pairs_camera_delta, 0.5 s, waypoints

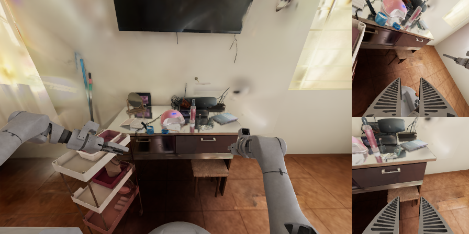R 348 192 845, 13 25 96, 99 8 -15, 49. L -271 174 727, 71 38 59, 70 -38 -60, 47. Base. Camera 626, 0 -89 -45

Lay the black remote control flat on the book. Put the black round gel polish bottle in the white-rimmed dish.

R: position x=+0 y=+0 z=+0 rotation rx=+0.8 ry=-0.6 rz=-0.2 grip=+1 | L: position x=+1 y=+1 z=+0 rotation rx=-0.1 ry=+0.1 rz=-0.2 grip=+1 | base forward=+24 left=+2 turn_left=+0.0
